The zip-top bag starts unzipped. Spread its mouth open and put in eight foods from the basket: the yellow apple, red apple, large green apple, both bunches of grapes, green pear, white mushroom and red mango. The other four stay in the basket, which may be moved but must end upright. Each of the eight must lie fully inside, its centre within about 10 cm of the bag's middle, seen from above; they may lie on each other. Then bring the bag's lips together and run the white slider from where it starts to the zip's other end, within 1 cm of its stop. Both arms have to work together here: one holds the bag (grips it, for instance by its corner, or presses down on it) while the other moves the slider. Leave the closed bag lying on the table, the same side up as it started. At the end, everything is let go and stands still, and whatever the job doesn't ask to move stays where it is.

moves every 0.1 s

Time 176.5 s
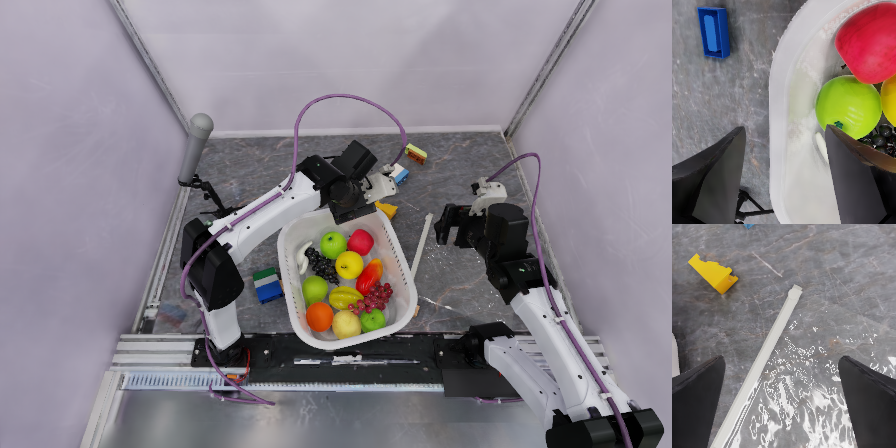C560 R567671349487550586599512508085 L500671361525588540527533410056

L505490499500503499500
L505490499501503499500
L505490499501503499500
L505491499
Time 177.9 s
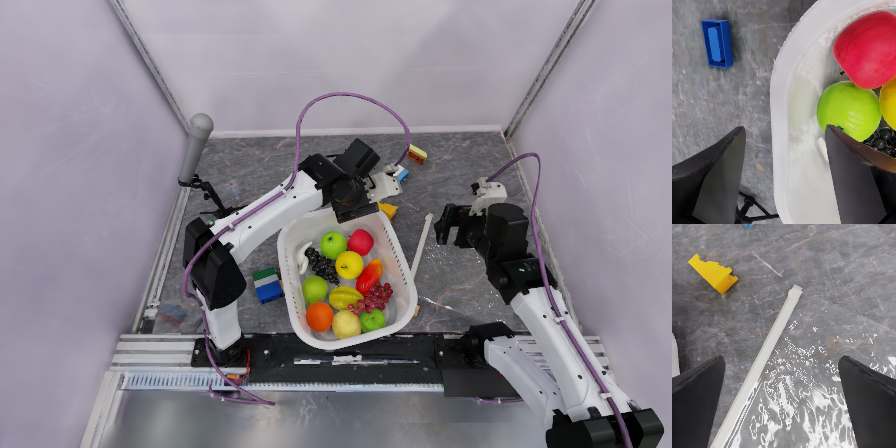C560 R567671349487550586599512508085 L502671362527588539524534409056

L501525508
L501524509
L500522509
L499519509
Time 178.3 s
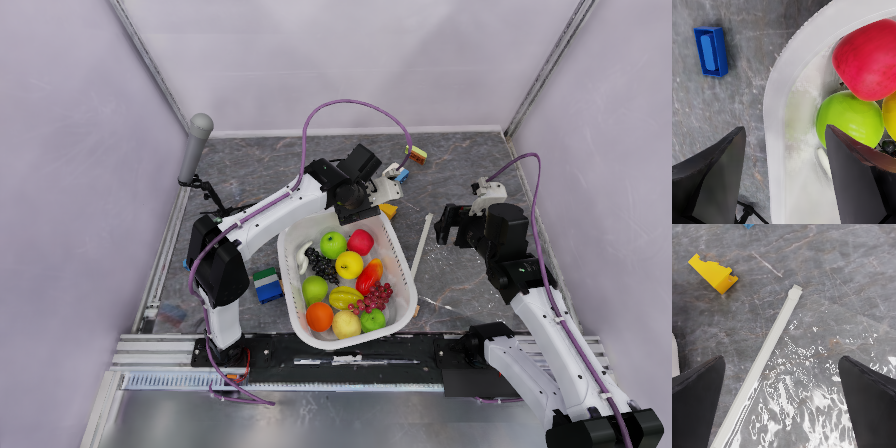C560 R567671349487550586599512508085 L503675363527588539523533409056

L498518509
L497517508
L497518508
L496518508
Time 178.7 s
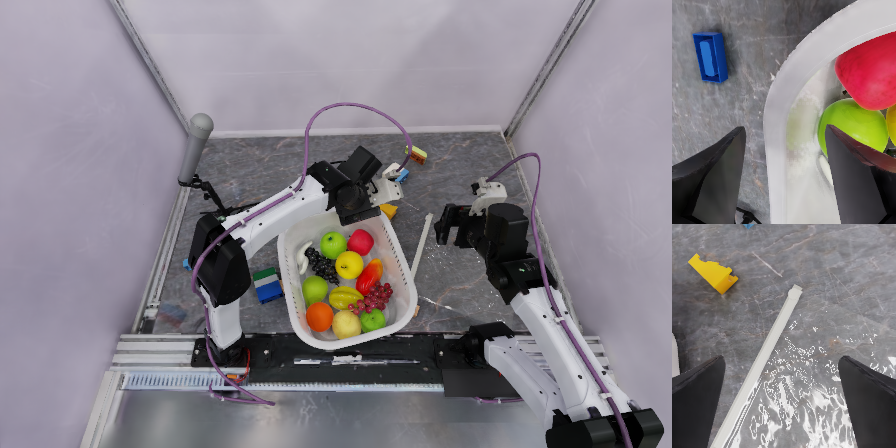C560 R567671349487550586599512508085 L504678364528588539523534409056

L496516507
L495513506
L495511504
L494510503
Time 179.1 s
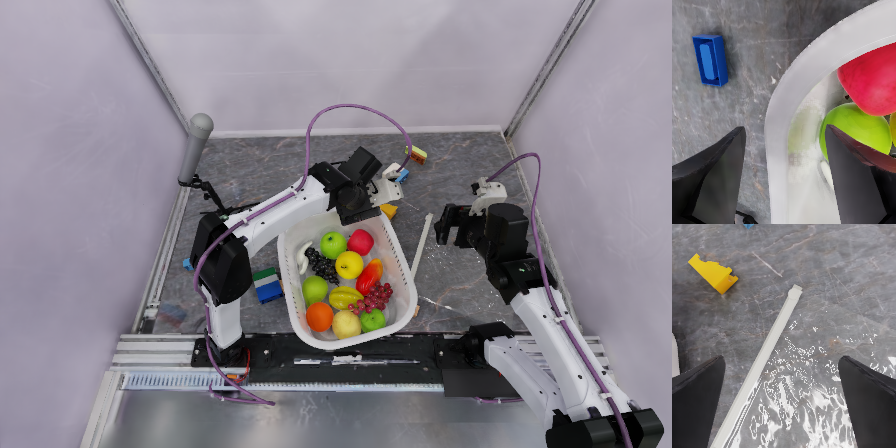C560 R567671349487550586599512508085 L504679365528588539523534409056

L494511503
L494509503
L497503503
hold
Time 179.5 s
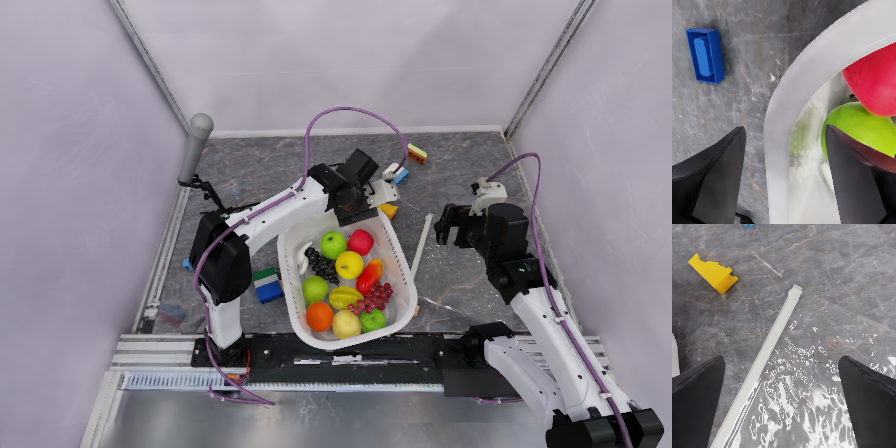C560 R567671349487550586599512508085 L502681366526588539524533409056

hold
hold
hold
hold
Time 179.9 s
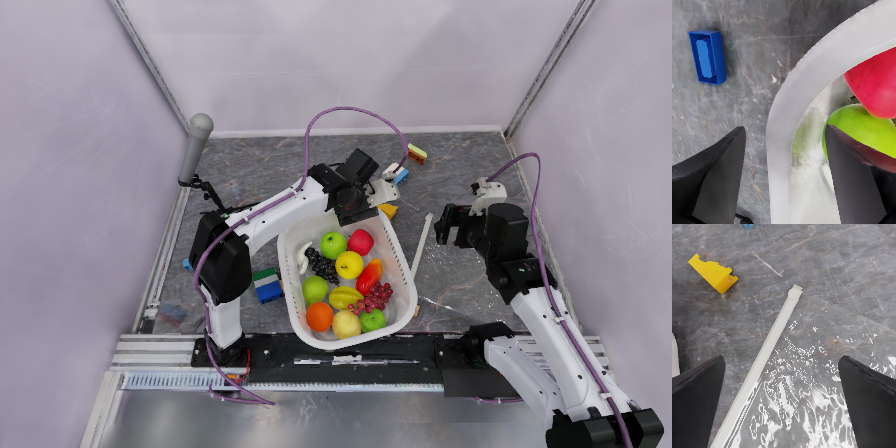C560 R567671349487550586599512508085 L503681366527588540524534409056

L500500499500500500460
L500500499500500500460
L500500499500500500460
L500500500500500500472
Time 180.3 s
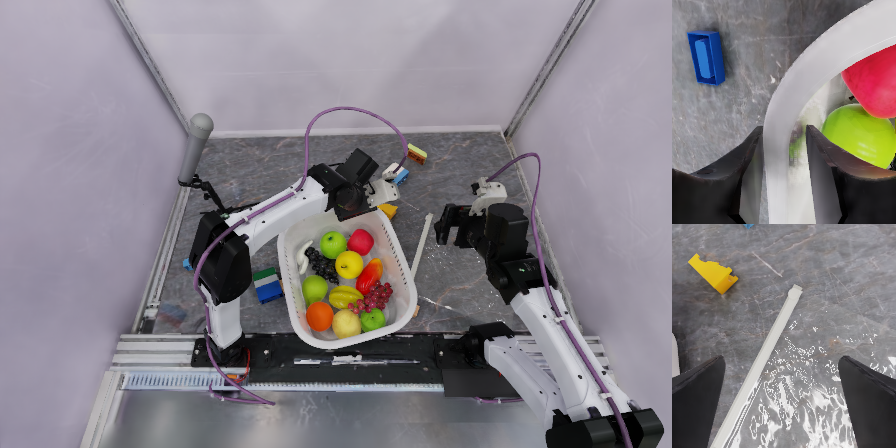C560 R567671349487550586599512508085 L503681366527588539524533409028

L500500499500500500472
L500500499500500500472
L500500507
L501500513
L502500523
L502500533
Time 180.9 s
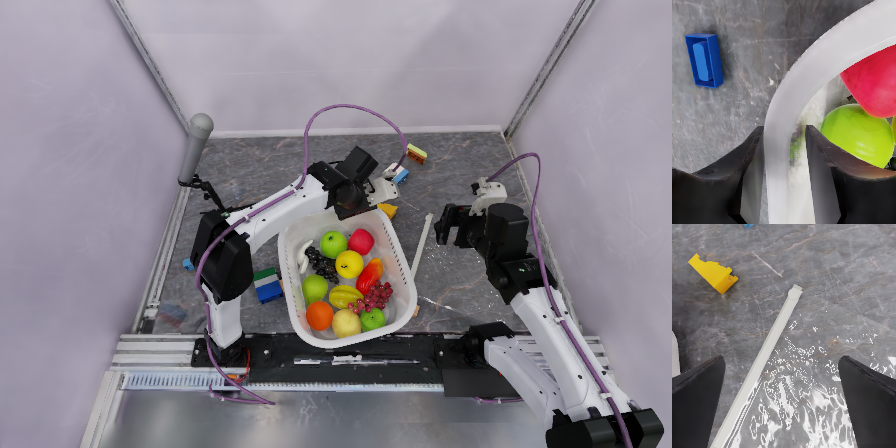C560 R567671349487550586599512508085 L504681367529589537524530408027

L502500542
L500500547503500502490
L499500549504499502490
L498500549505499503490
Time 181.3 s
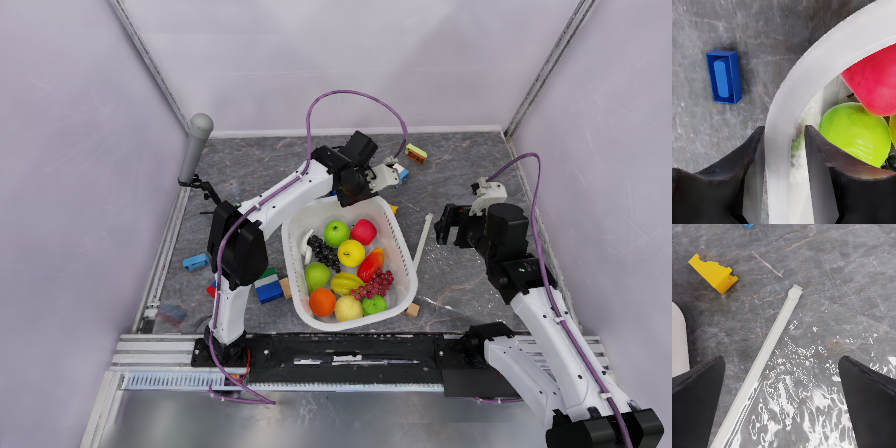C560 R567671349487550586599512508085 L505681375530589534524528407026

L495501545505498503490
L500500500500500500490
L500500500
L496501493
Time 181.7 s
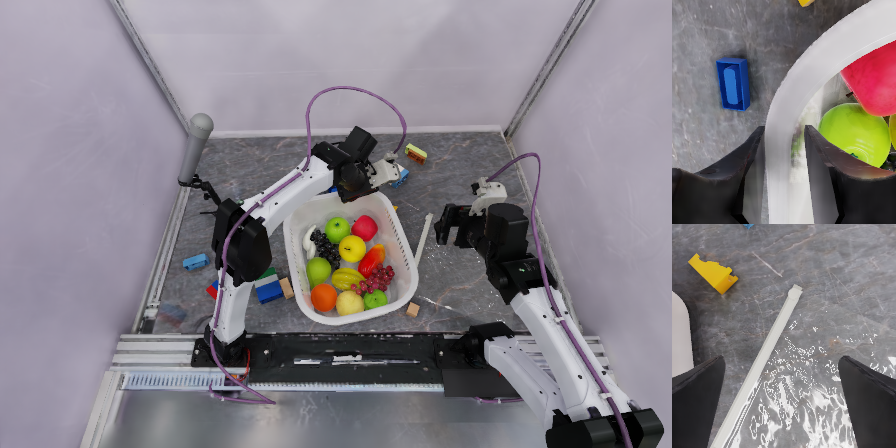C560 R567671349487550586599512508085 L506681378532588534524527407026

L494501497
L496501498
L496501497
L496501497
L495500499501498502490
L494499501501498503490
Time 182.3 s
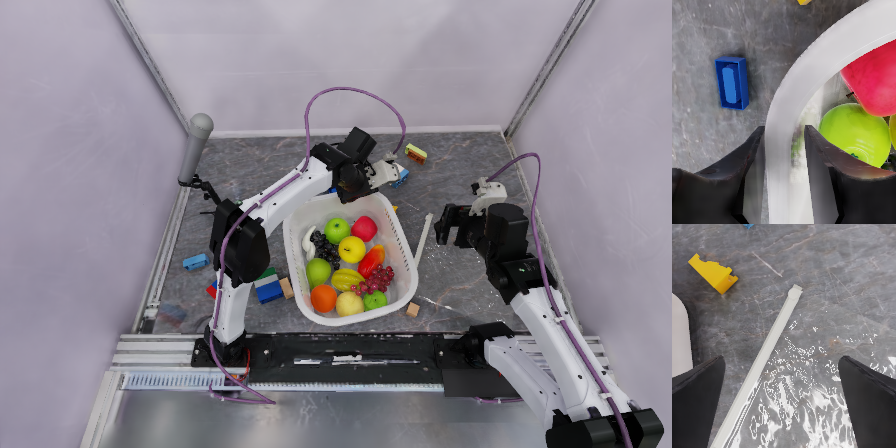C560 R567671349487550586599512508085 L506681377532588534524528407026

L492498504502497504490
L490496507502496504490
L488495510503495505490
L486494513504494505490
L484493517504493506490
L481491522505492507490
L479491527505492507490
L477491533506492506490
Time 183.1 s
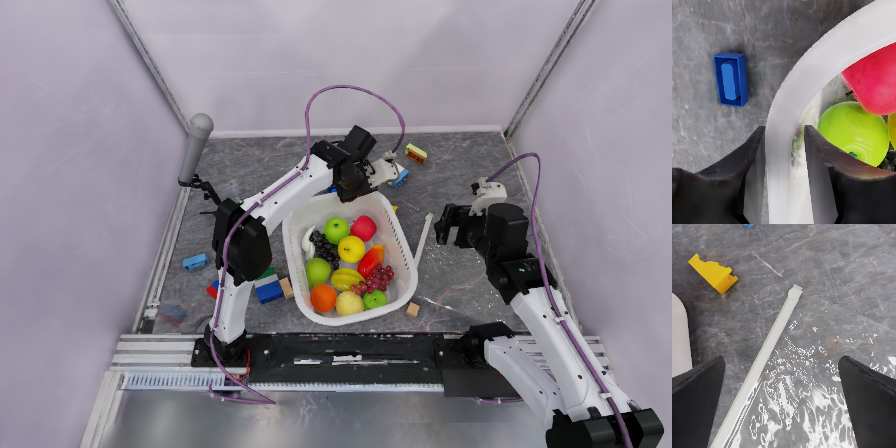C560 R567671349487550586599512508085 L505681378530589533525526407026

L474491537507491506490
L474491540507491505490
L474491539508491505490
L474491539508491505490
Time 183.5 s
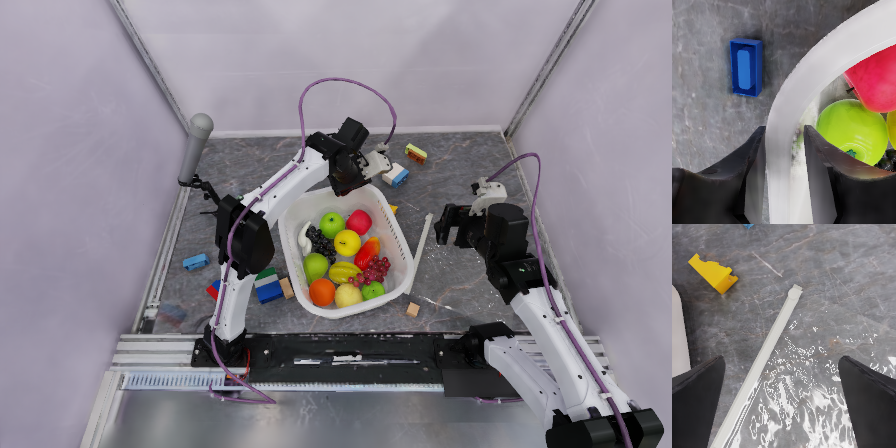C560 R567671349487550586599512508085 L500681383528590533530525408025

L472491536509490505490
L470491536509489505490
L466491533509488505490
L464491530509487505490
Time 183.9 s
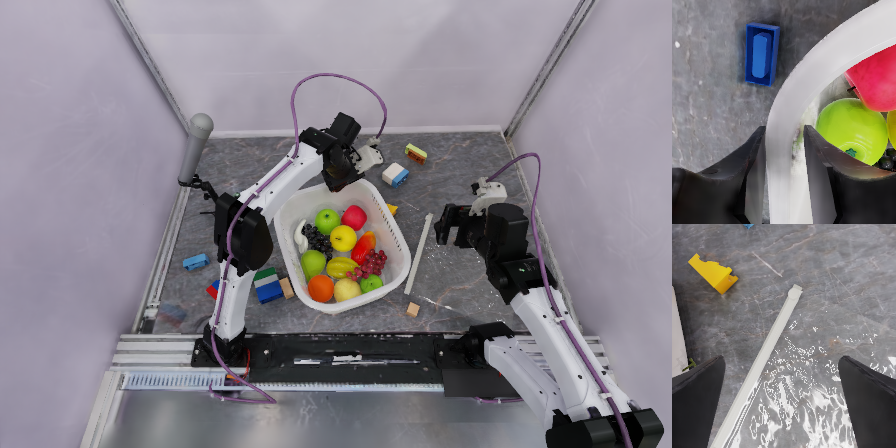C560 R567671349487550586599512508085 L495681387525590534535524410025

L462491526509486505490
L461491522509485506490
L459491518509484506490
L457491516509483506490
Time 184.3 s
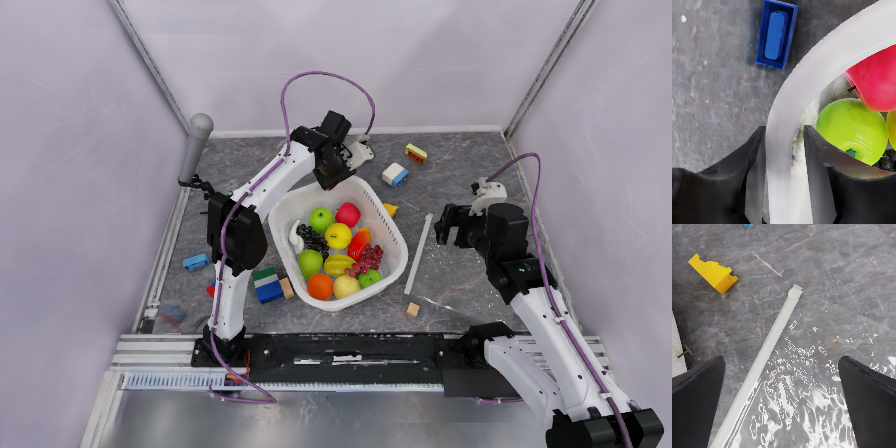C560 R567671349487550586599512508085 L489681388523590536542524413025

L456491515508483506490
L456491515508483507490
L456490516508483507490
L456490516508483507490
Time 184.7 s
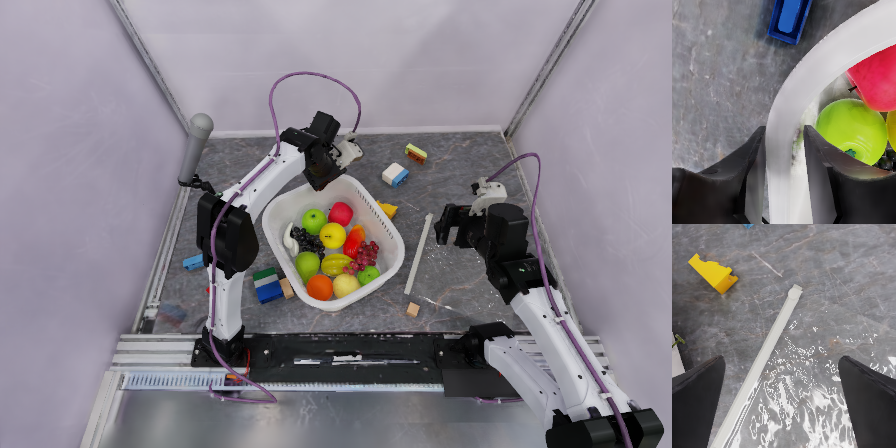C560 R567671349487550586599512508085 L482681388519590538550524417025

L454490516508483507490
L453490517508483507490
L453490518508484508490
L453490519508484508490
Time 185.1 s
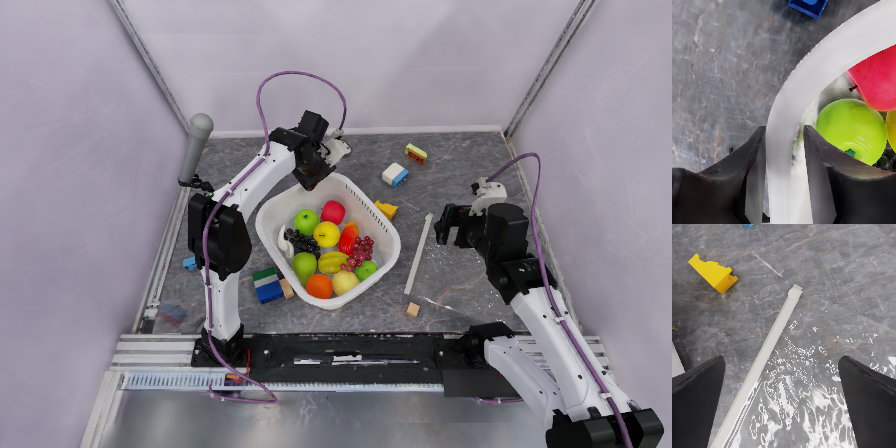C560 R567671349487550586599512508085 L476681388516591539557524422025

L454489521508485508490
L453489521508485508490
L452489521508485508490
L453489521508486508490
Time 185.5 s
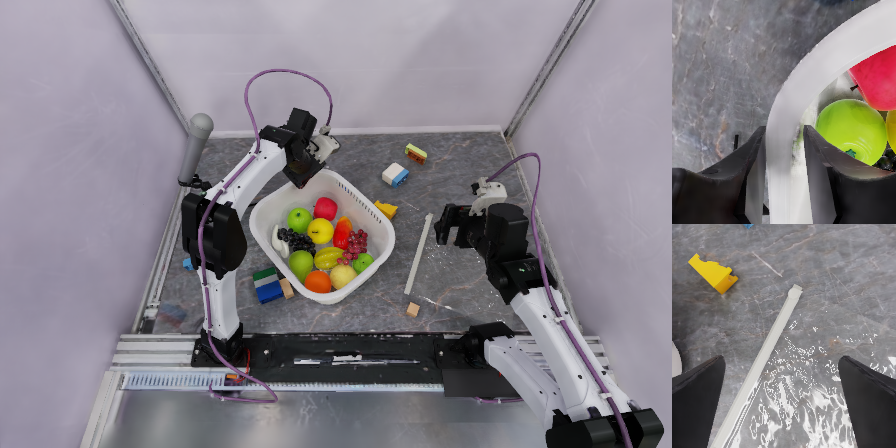C560 R567671349487550586599512508085 L468681390512591540564524427025

L453489520508486509490
L454489520508487509490
L461489518508489509490
L461489518507489509490
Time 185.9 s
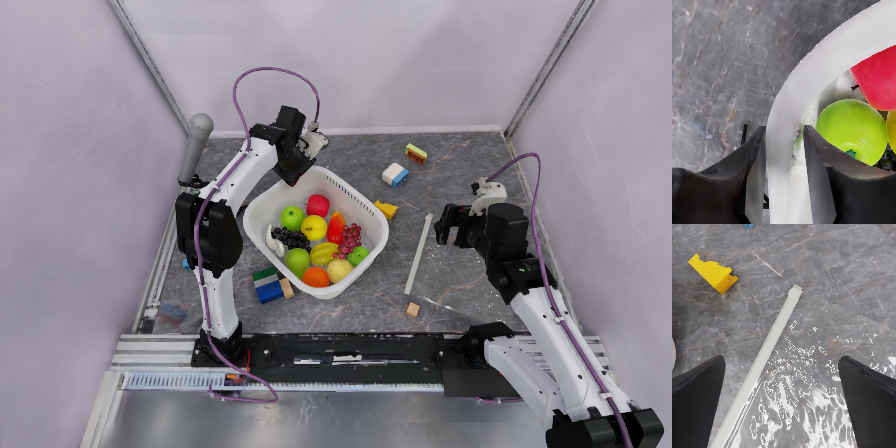C560 R567671349487550586599512508085 L461681392509591541569524432025

L463489518507490509490
L463489518507490509490
L466489517507491509490
L468489517507491509490
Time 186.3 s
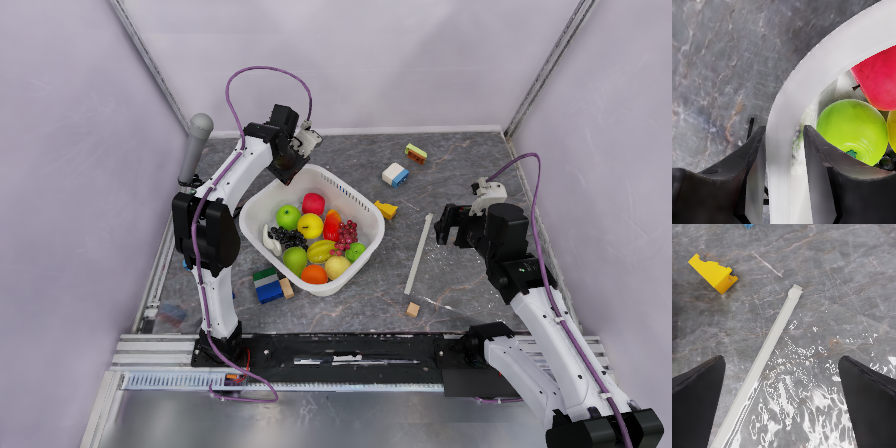C560 R567671349487550586599512508085 L457681393507591541572524435025

L470489516507492509490
L469489517507492509490
L467489517507491509490
L466488518507491509490
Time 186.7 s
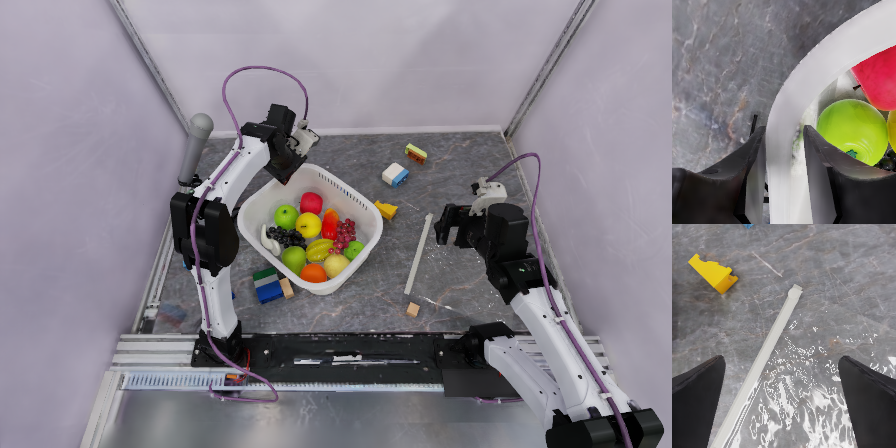C560 R567671349487550586599512508085 L455681394506591542573524436025

L469488517507492509490
L473488516507493509490
L477489515507494509490
L478489515507494509490
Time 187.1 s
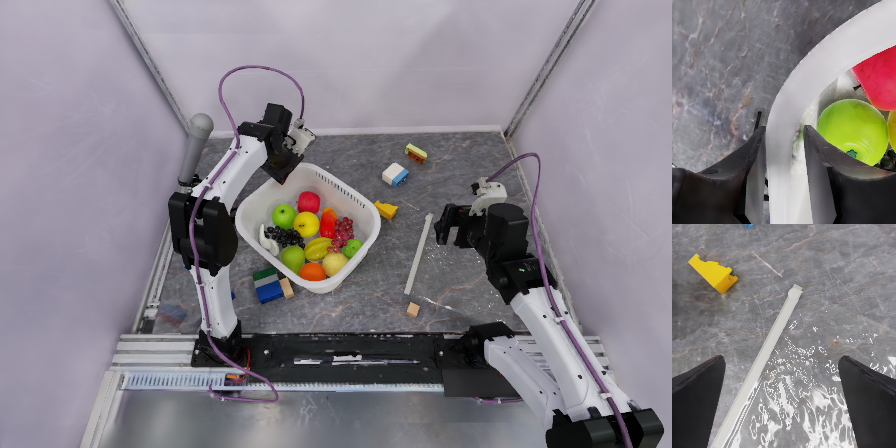C560 R567671349487550586599512508085 L454681394505591542574524437025

L478489515507494509490
L478488515507494509490
L478489515507495509490
L480489515507495509490
L483490513506496508490
